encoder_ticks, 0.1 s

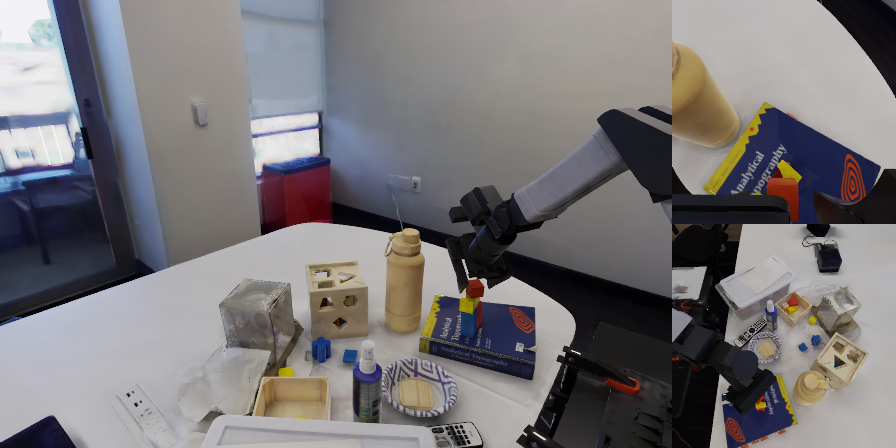R joints -28 124 77 -5 14 10, 424 -260 162, 43 -50 -75, -69 -72 8, 64. Camera 174 512 619, 60 -71 -37, -77 -63 -2
1735,3457,2929,1994,2211,2158,64

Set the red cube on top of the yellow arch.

1735,3429,2944,1953,2212,2159,64
